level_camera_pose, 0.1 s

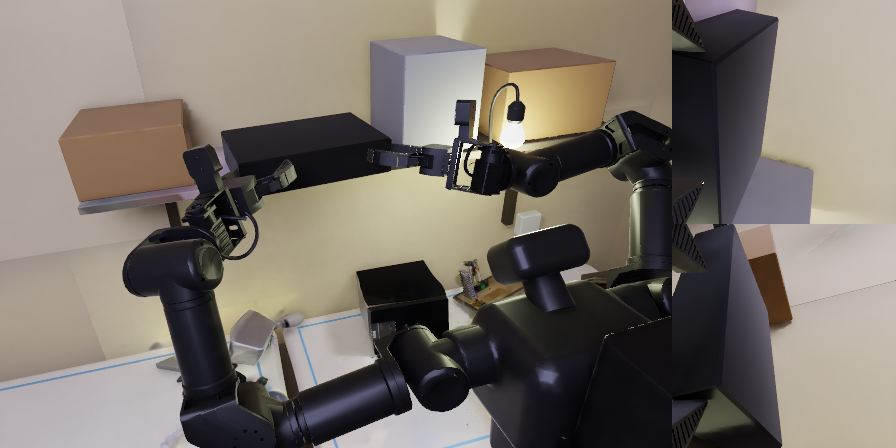R 64 357 965, -87 2 49, 48 23 84, 108. L -157 355 889, 23 2 97, 95 -23 -22, 108. Camera 1060, -2 48 87, 100 4 0
R516589491413502549548523584108 L461589472523502597595477478108

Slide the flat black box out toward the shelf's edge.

R516589489412501548547523585108 L464588471526502597594476475108
